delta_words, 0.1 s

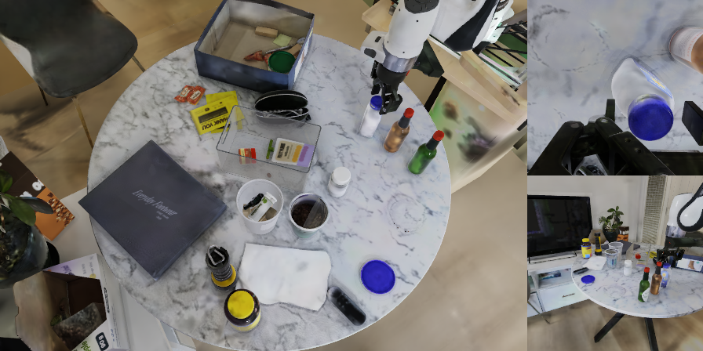R 317 916 687, 0 100 0, 20 0 -98, 66. Camera 1049, 0 89 45, 100 0 0

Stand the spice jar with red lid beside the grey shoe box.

R left 1 up 16 open 6
